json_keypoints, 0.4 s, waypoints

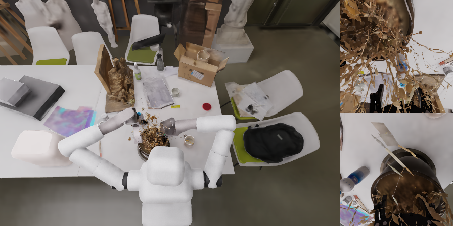R 319 36 248, 15 21 -97, -89 -40 -22, 70. L 385 181 309, 27 1 -96, -13 99 -3, 70. Camera -113 -5 1343, 49 -2 -87, -2 -100 1
{"right": {"points": [301.5, 10.6, 363.7, 359.1, 54.3, 257.9, 279.0, 18.1, 237.8]}, "left": {"points": [352.1, 180.3, 424.2, 378.9, 226.1, 307.5, 390.4, 136.6, 309.9]}}

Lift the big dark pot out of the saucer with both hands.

{"right": {"points": [265.8, -11.7, 338.3, 301.9, 16.6, 218.5, 223.1, -27.2, 218.4]}, "left": {"points": [313.7, 202.7, 334.4, 314.9, 232.9, 209.8, 349.6, 150.6, 222.9]}}
